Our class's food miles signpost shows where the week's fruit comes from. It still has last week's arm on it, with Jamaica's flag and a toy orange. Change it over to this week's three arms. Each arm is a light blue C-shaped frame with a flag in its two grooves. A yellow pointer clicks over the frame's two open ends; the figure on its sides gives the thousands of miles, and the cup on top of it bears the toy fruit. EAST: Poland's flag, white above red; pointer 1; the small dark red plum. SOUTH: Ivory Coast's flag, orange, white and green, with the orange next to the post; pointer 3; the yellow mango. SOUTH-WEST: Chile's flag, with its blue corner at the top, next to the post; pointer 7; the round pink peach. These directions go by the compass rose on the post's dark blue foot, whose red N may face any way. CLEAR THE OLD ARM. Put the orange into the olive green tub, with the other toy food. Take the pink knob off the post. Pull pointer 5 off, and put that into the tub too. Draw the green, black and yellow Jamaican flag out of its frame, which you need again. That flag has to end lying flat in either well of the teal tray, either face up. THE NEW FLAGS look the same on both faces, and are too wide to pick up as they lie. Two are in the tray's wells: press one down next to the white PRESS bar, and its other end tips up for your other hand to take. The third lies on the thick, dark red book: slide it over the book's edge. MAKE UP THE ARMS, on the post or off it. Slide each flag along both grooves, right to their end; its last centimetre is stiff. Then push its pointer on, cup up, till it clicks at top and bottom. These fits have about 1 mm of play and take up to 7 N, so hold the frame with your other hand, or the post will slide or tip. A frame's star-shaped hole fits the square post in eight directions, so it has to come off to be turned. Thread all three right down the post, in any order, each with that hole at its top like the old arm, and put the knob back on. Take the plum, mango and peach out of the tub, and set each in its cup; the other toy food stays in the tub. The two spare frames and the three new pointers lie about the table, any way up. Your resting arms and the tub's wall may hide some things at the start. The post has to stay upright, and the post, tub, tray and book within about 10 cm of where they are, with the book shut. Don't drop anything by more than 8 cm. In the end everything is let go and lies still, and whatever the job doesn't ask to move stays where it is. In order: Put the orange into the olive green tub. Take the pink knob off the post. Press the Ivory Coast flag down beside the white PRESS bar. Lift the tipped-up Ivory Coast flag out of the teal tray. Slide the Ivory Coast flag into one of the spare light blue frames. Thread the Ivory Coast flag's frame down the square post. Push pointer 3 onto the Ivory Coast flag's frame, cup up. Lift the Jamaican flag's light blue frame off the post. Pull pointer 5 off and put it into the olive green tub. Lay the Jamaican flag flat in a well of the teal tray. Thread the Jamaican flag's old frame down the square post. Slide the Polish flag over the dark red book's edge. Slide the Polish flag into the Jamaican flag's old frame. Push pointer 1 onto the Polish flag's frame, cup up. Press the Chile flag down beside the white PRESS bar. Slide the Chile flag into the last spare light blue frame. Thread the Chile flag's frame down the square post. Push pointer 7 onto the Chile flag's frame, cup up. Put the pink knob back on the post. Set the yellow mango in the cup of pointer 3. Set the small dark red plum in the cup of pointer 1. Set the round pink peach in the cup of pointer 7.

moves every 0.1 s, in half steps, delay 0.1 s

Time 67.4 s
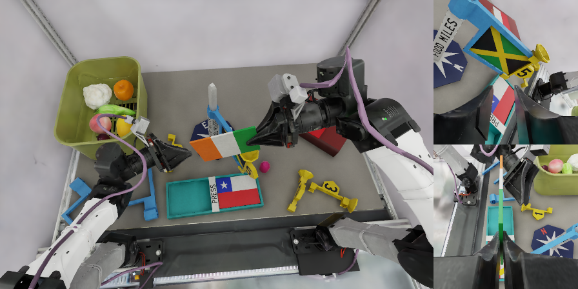C563 R518610309404525489489502599004 L479652319581510558549433444030

L469574506454470523500
L466568503458470525500
L462558499460472529500
L460548497464472531500
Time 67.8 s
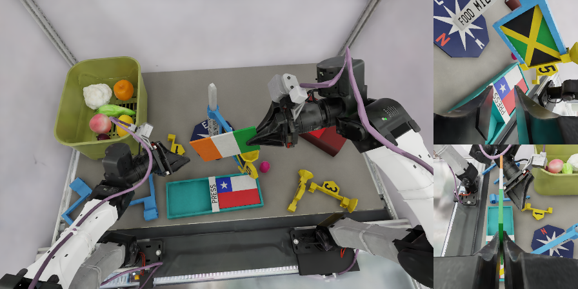C563 R518610309404525489489502599004 L475665319570533564563429469030

L457542491465474533500
L453542484467474536500
L448542476467476538500
L446538470467478538500
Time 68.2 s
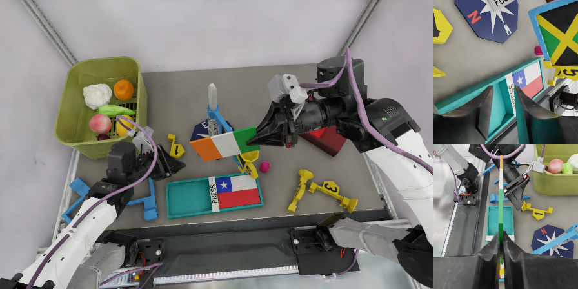C563 R518610309404524489489502599004 L470674317554557563577437491030

L443534464467480540500
L443532460467482540500
L439530453467484540500
L438530449469486542500
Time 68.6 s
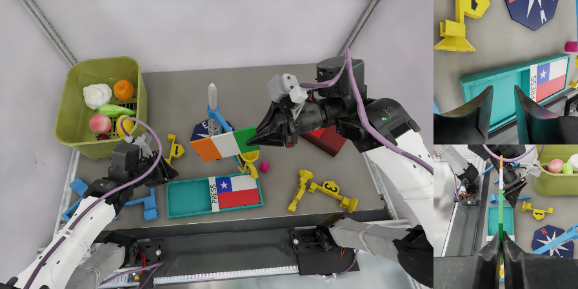C563 R518610309404524489489502599004 L464679312539573557586449506030

L434528443467486542500
L434526439467488542500
L435522437467490542500
L436518439469492540500
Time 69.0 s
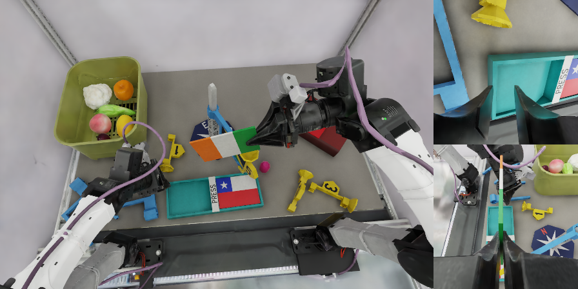C563 R518610309404524489489502599004 L456686303520588544593470519030

L449510452474496532500
L455504458476496528500
L463500463480498525500
L466498467482498523500
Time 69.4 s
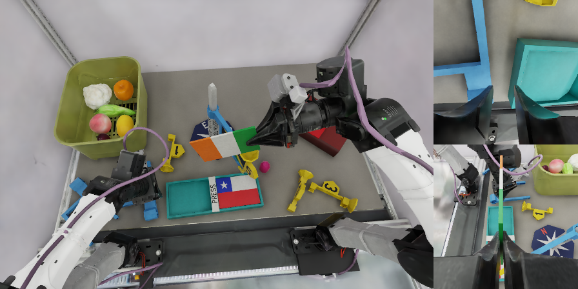C563 R518610309404524489489502599004 L450689296507594533596485523030

L470496472485500519500
L474496476487498517500
L475494480489500515500
L477492480489498515500
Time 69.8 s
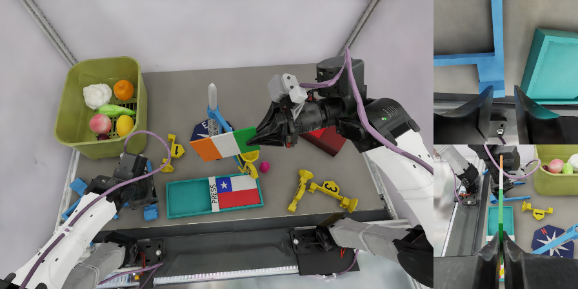C563 R518610309404524489489502599004 L447691293501596527597492524030

L479492480489500513500
L481494483489500513500
L483492485489500511500
L485492489491498509500
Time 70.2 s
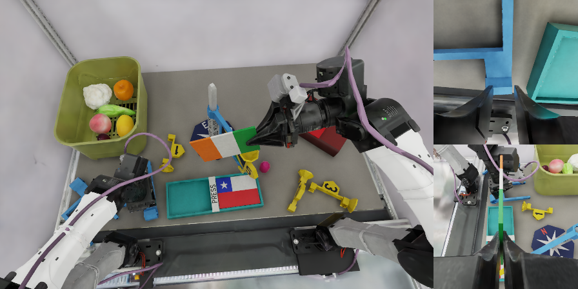C563 R518610309404524489489502599004 L446691291497597523597497523030

L488490493493498508500
L490488495498498506500
L490488497498498506500
L492488497498498506500
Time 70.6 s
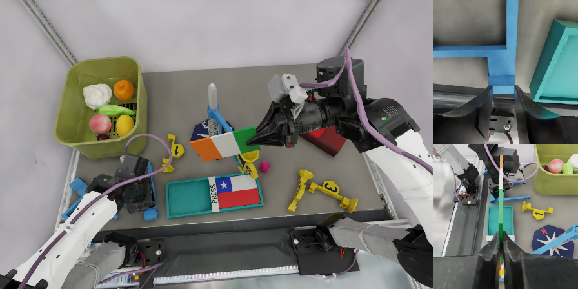C563 R518610309404524489489502599004 L445692290496598522597498523030

L492488497498498506500
L494488500
L496492500
L498496500
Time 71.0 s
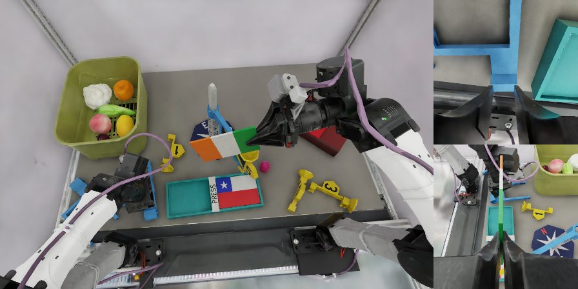C563 R518611309404524489489502599004 L444690290494598521597501524030

hold
hold
hold
hold
